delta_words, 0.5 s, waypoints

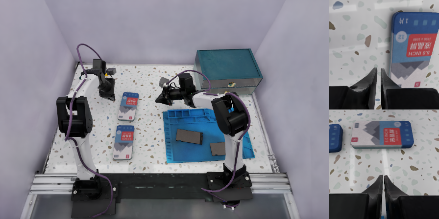R -21 856 576, -95 31 10, 10 -2 99, 4. L -263 884 604, 17 92 35, 99 -15 -8, 4. Camera 957, 2 86 52, 100 -2 0

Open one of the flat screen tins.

R right 1 down 6 near 5 tipnear 3 tipright 1 L right 0 tipaway 0 close 1
